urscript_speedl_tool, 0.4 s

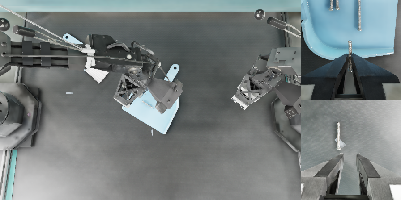R 264 747 232, 2 100 -1, -68 1 -73, 14. L -47 742 240, 1 100 1, -58 1 -81, 2. Camera 806, -2 96 27, 100 2 0

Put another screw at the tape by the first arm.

speedl(in_tool([-0.093, 0.098, -0.003, 0.00, -0.03, -0.04]), a=5) # right
rq_move(198) # right
speedl(in_tool([-0.114, 0.079, 0.013, -0.04, -0.03, 0.05]), a=5) # left
rq_move(255) # left
